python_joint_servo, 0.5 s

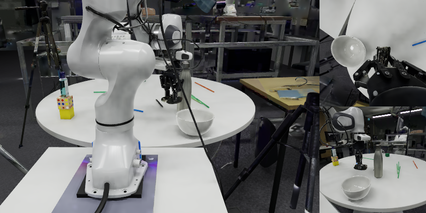R joints -22 -2 -3 -150 0 148 27, 391 -183 119, -2 -2 -100, 78 62 -3, 44. Camera -728 -139 478, 94 1 -34, 1 -100 0
arm.servo_j([-0.382, -0.031, -0.050, -2.621, -0.002, 2.586, 0.469])
arm.gripper.move(0.044)

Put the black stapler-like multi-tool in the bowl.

arm.servo_j([-0.527, -0.182, -0.259, -2.754, -0.046, 2.579, -0.036])
arm.gripper.move(0.004)
